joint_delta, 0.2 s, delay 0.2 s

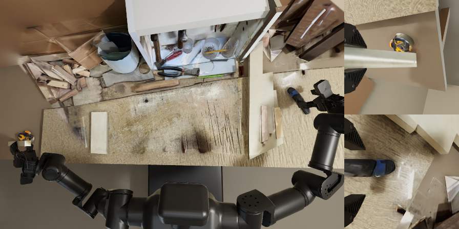R joints -30 -66 14 -65 1 37 73, 499 -634 68, 33 12 -94, 57 -82 10, 80. L joints 10 32 60 -107 122 -37 66, 228 842 164, 44 66 -61, -3 69 72, 36. Camera 278 -17 1201, 11 7 -99, 1 -100 -7

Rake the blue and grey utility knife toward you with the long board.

R500500500500500500500499 L510469480441473469526464
